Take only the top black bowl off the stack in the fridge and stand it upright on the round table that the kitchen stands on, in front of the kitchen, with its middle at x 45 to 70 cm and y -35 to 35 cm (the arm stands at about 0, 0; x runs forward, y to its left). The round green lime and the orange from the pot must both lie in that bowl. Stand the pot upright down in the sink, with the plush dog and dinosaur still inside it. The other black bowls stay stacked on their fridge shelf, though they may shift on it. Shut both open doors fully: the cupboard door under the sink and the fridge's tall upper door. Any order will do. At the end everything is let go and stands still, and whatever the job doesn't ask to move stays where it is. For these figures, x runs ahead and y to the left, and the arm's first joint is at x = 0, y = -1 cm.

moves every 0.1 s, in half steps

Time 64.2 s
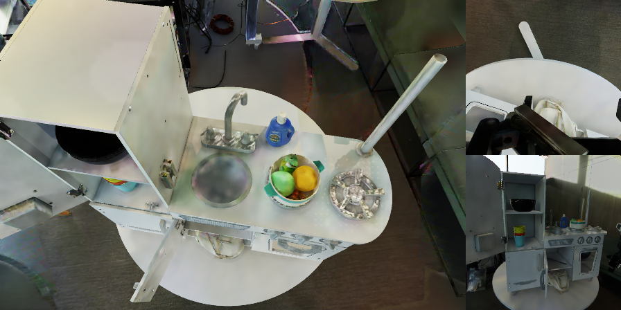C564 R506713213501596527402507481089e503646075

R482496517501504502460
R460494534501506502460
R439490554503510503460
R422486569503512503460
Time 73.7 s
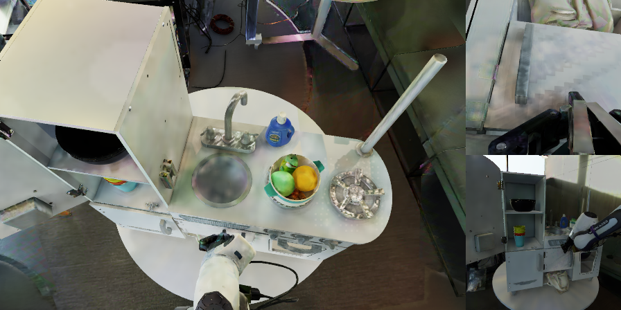C564 R494722296502582558400499504001e500629152

R483476457501510511516
R467448425500520520513
R453424394500528529500
R440400393498534534500
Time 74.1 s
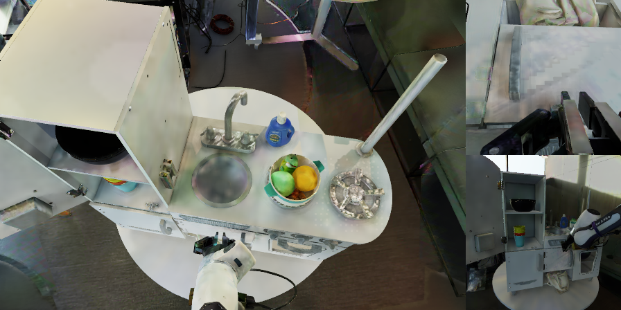C564 R492717293499581559401492509017e499628148

R432384399497538537500
R430372429495542537500
R432370457494542540500
R432370481494544540500
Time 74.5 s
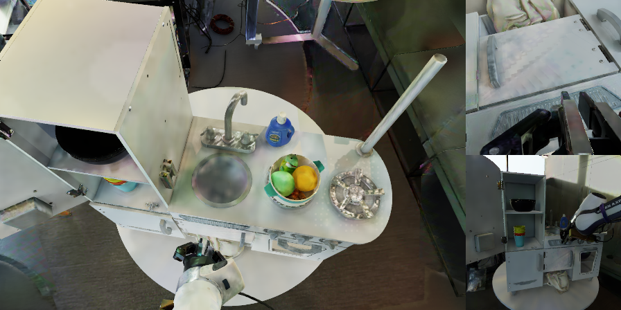C564 R482698285495579561407474526017e496626132

R433368498495542542500
R431368508493542543500
R433368511493542543500
R433368513493544543500
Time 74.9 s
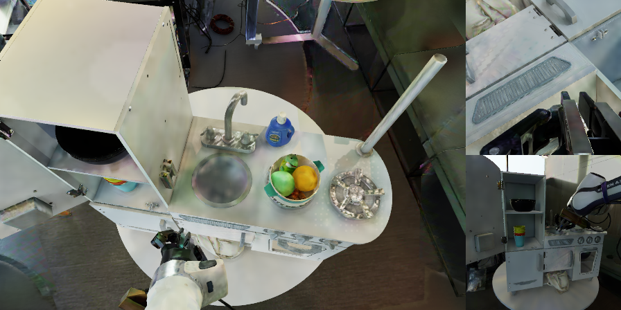C564 R471675287490577563423454544017e495626129

R434368515493544543500
R433370518493542543500
R433370522491542544500
R435372526491542544500
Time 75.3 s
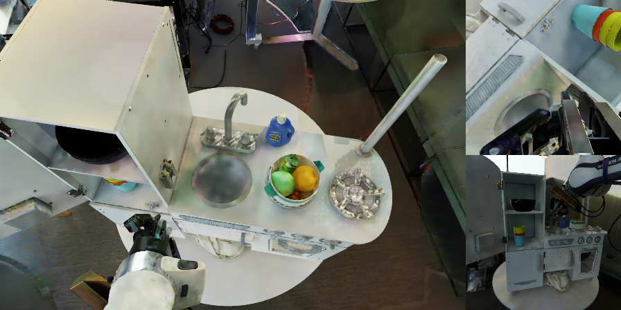C564 R461653289486574565444440556017e494626131

R436370529491544542500
R440372532492544541500
R443372533492544539500
R452390531494538534500
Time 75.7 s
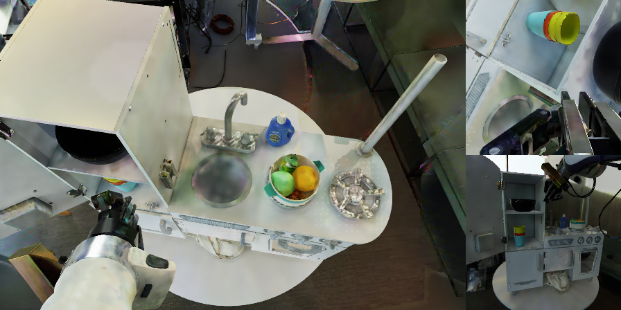C564 R451633292483572568468431565017e493627139

R462408527493534528500
R479444521493524519500
R491472515492516512500
R499492507494512505500
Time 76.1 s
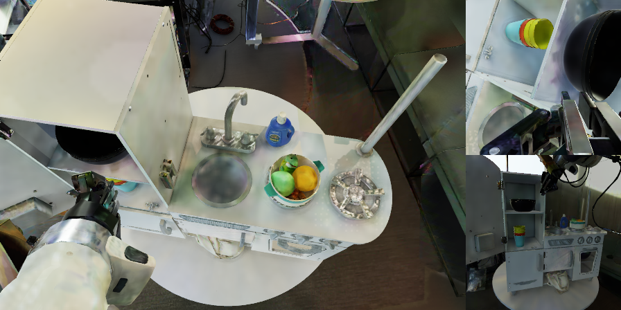C564 R447624295482570569480429567017e493628145

R501502502495510503500
R501504497494510501500
R499502494494508501500
R499500494496508500500
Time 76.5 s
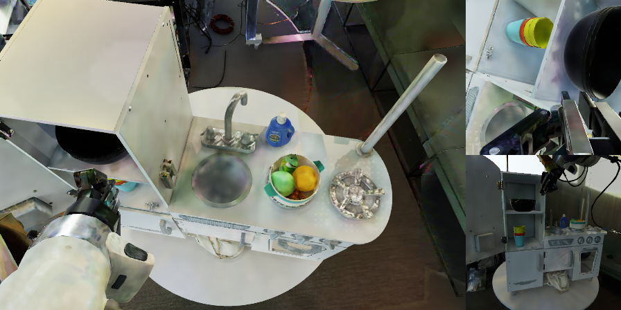C564 R447624296483571568482430569017e494628147

R500500496
hold
hold
hold
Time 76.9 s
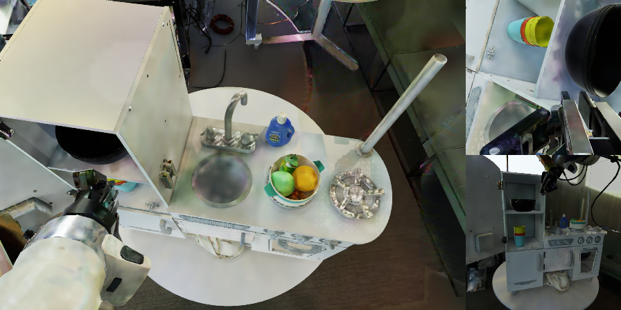C564 R447624295484572568484431570017e493628147

hold
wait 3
R489506514
R477512531
R461520553503498501500
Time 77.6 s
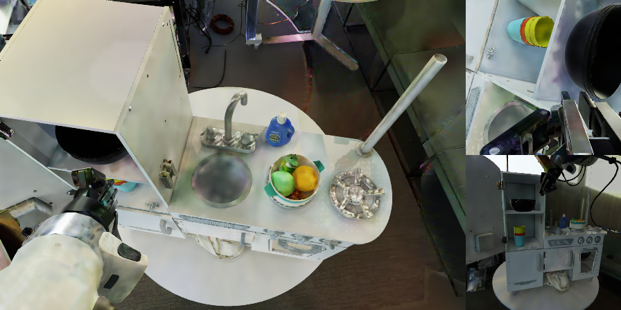C564 R446625297485572568484431570017e493629150

R450526567
R450522569
R454518567504498505500
R460510562504498505500
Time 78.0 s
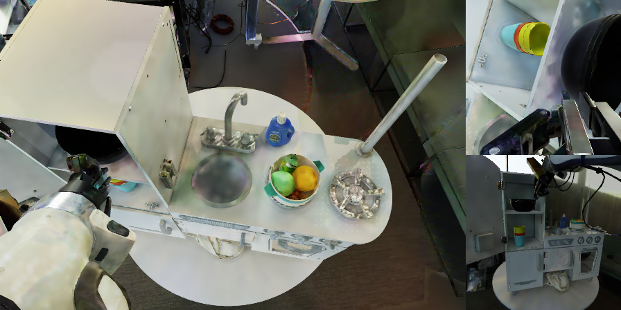C564 R440630304486573567483431571017e493631158

R470502549504498505500
R475498542504498505500
R481498535504498505500
R486496526
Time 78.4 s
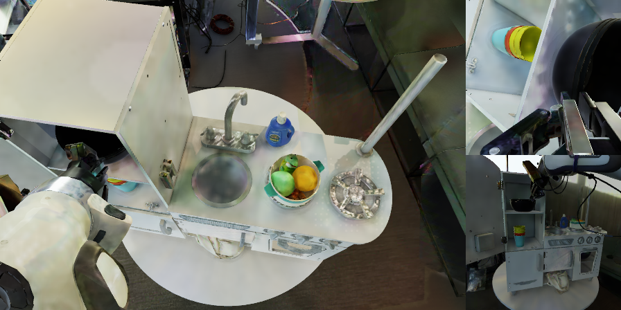C564 R436632310485572568483431570017e492635165

R489498523
R490498522
R490498522
R491498519
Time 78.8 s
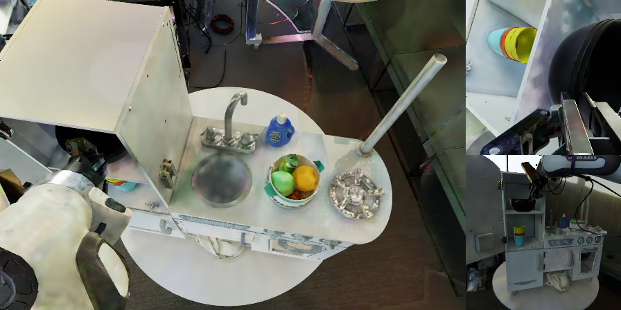C564 R435633313484572568483430570017e491636168

R491496519
R491496519
R494496516
R496496511
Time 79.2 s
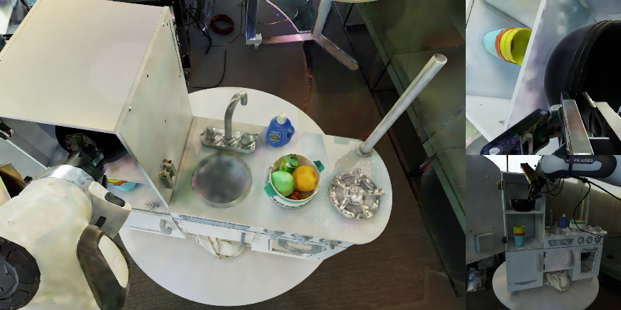C564 R435633315484571568484430569017e491638171

R499496507
R500494504
R499494503
R498494501
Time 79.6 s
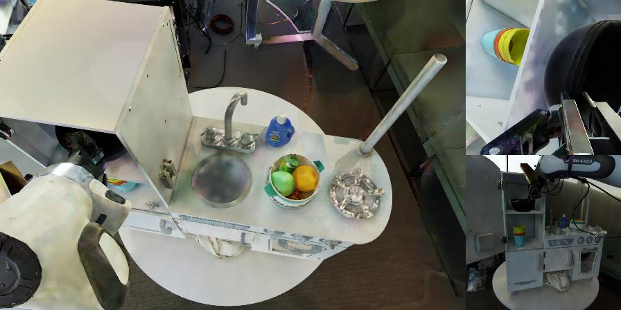C564 R434633316484571568484430569017e490638172

R500496500
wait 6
R501496497
R501494493
R500494500
R498496505
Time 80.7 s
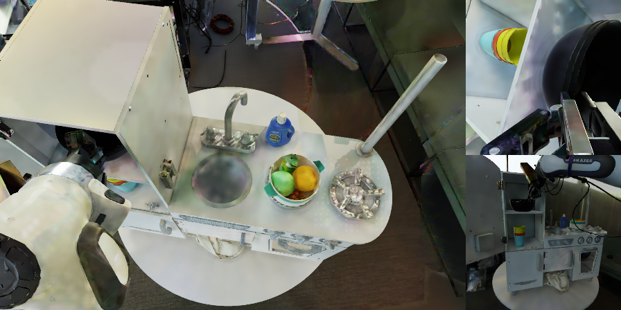C564 R434632316484571569484429569017e490638172

R498498505
R498500505
R500502504
hold
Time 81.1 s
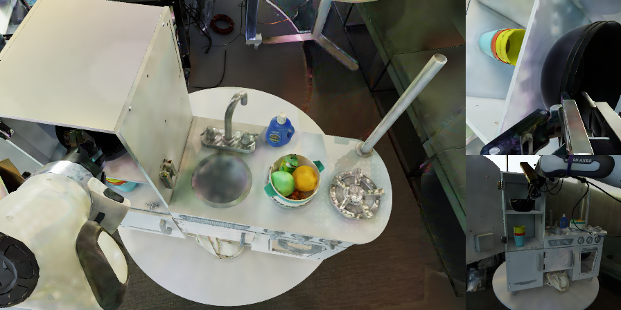C564 R434632317483571569484429569017e490639173

hold
hold
hold
hold
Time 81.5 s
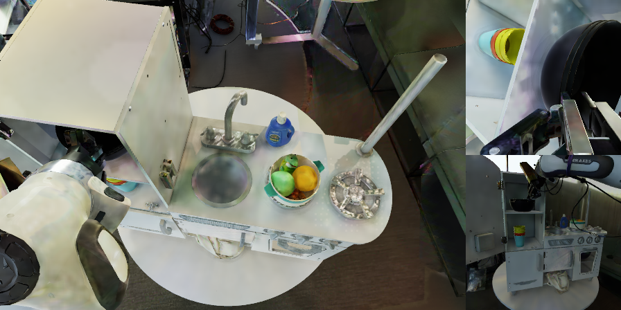C564 R434632317484571569484429569017e490639173

hold
R499502498499498498484
R499502498499498498484
R499502498500498500487
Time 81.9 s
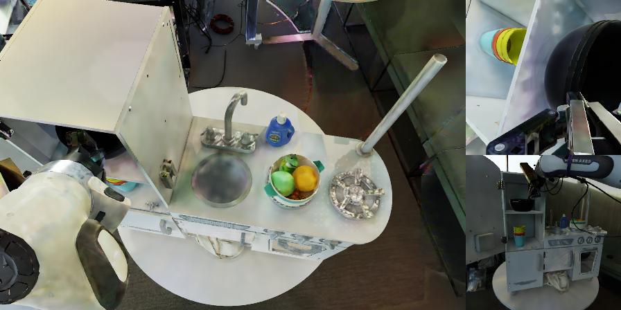C564 R434632317484571568484430569004e490639173

hold
hold
hold
hold
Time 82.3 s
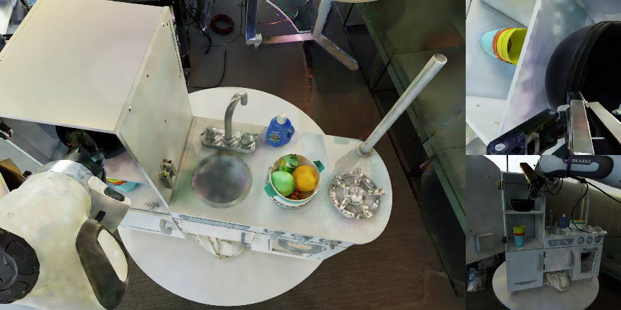C564 R434632317484571568483430569003e490639173

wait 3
R500486496
R501474488
R501466484
R502460479
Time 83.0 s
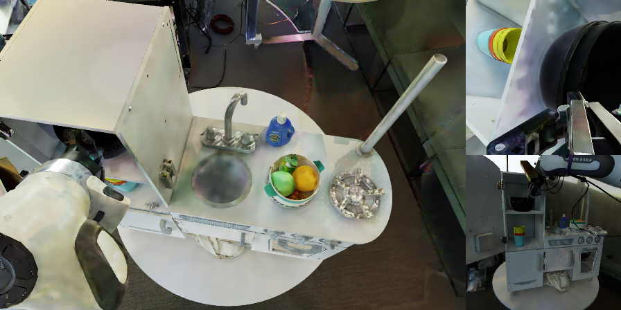C564 R434629317483570570484428568003e490639173

R502472479
R501486482
R499496487
R497502488
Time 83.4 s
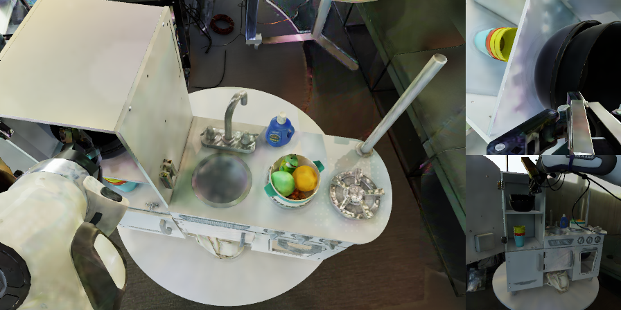C564 R435626316483569570484428567003e490639173

R497502488
R498502490
R496502491
R497500495
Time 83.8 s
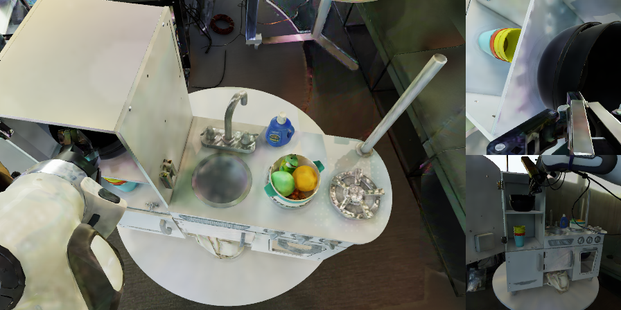C564 R435626314483570569483429568003e489639173

hold
hold
hold
hold
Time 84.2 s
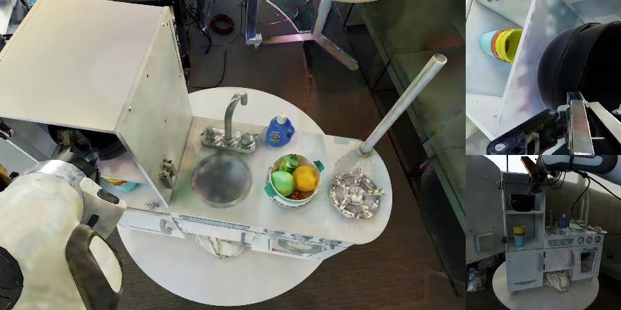C564 R435626314483571568484429569003e489639173

hold
hold
hold
R496478491503500501497
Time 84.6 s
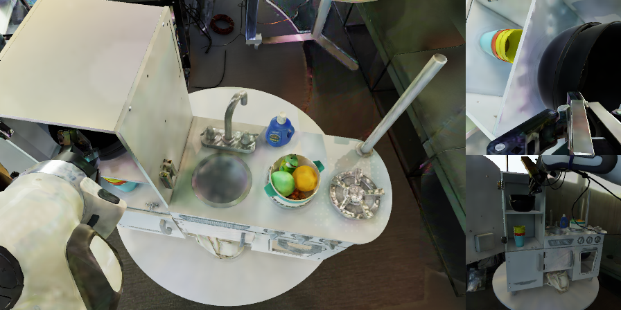C564 R435626314483571568484429569003e489639173

R492456482506500499497
R487438462507500501497
R486430445509502500497
R489442424504502498497
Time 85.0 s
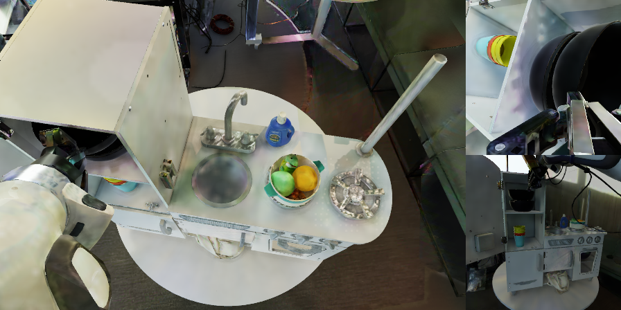C564 R432618310481568571483427566003e488638171

R492462407499500498497
R496484405
R502500400496496495497
R512512397495492494497
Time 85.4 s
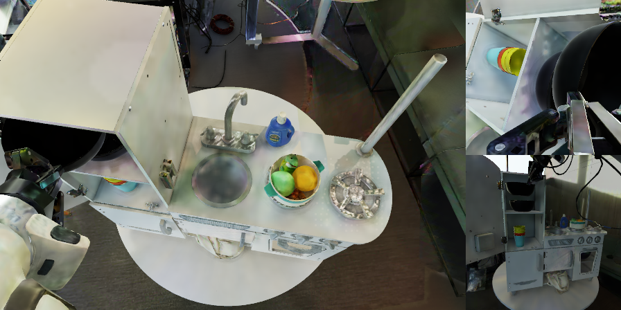C564 R428613299478569569482427566003e489634163

R517516393497490493497
R521518416499494494497
R521524416502492495497
R518528415502490495497
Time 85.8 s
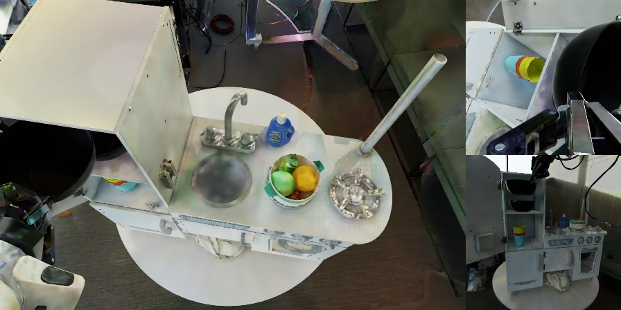C564 R428612285474571565476430567003e491629150

R519532408502488495497
R520530425505492496497
R523546430505494496497
R524566434505496496497
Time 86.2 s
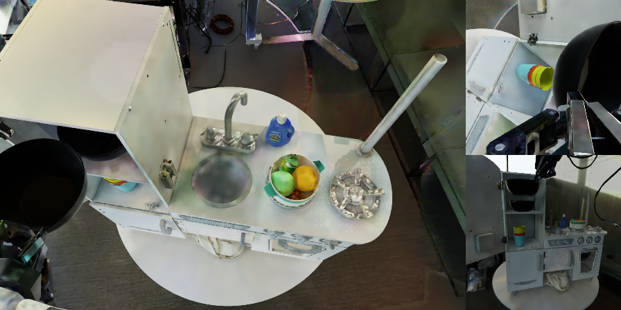C564 R428614272468572562470430565003e492626135

R524584434502496495497
R524574447
R525584458
R525592469503504497497
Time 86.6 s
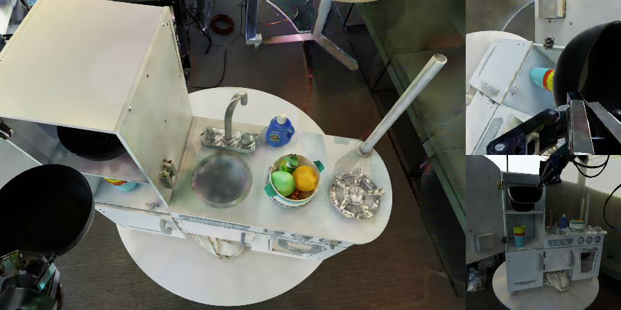C564 R430623265468573560467432565003e493626124

R526608475
R522592481
R523594483503506497497
R523596483503506497497
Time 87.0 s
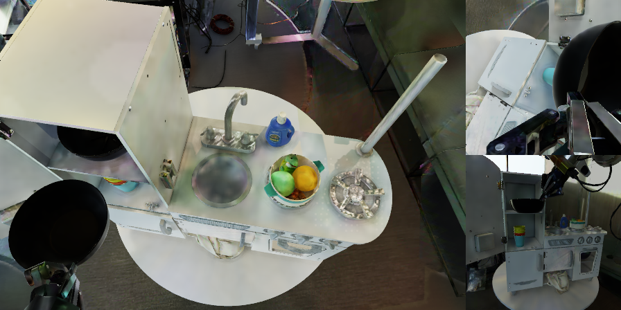C564 R432636263469574559467433567003e493627118

R523604483501506497497
R519588485
R521590484504504498497
R523592483504504498497
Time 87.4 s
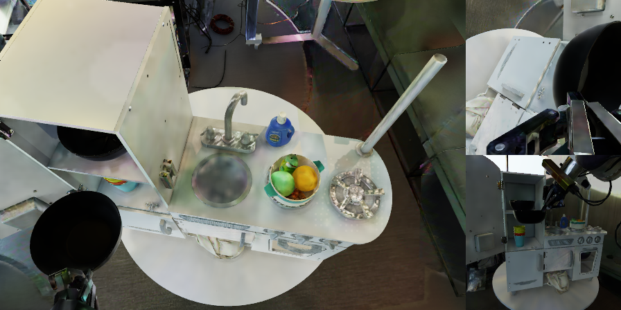C564 R434647262470575558468434568003e494627114

R525602482504506498497
R521586484503506497497
R521588484503506497497
R521590484503504497497
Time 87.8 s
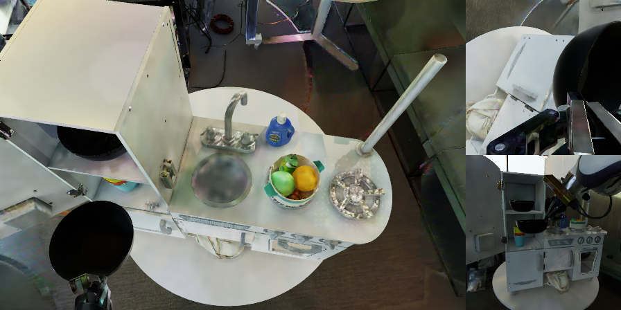C564 R436660260472577558469436570003e494628111

R522600481503504497497
R519586485505504496497
R521588484505504496497
R520590482505504497497
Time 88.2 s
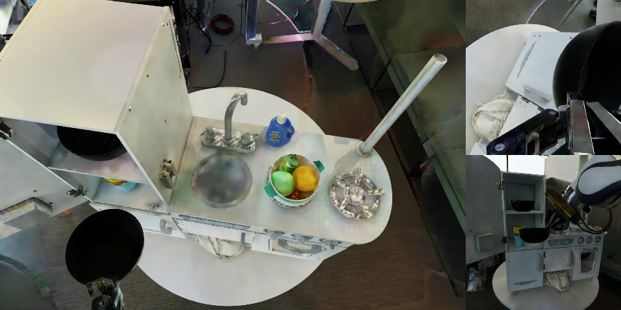C564 R438672259473577557470437571003e494628109

R521600479503506497497
R518584483503504497497
R518586483503504497497
R518588483505504496497
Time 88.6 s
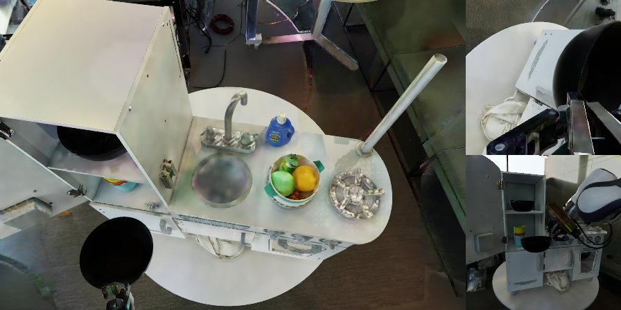C564 R441684258474578556471438573003e494628109

R520598482505504496497
R517584484505504496497
R517586484503504497497
R517588485
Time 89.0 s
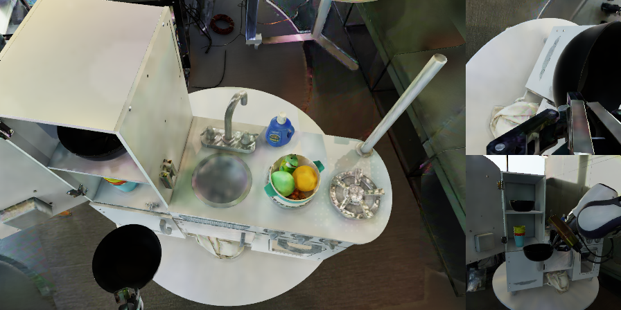C564 R443696256476579556472439574003e494628109

R517598485503504497497
R515586489
R513590490
R513592490503502497497
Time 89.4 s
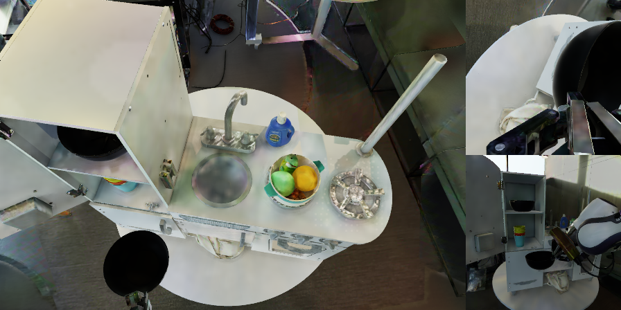C564 R445708254477580556473440575003e494628111

R515600489
R513586490502502495497
R513588490
R513590490502502495497
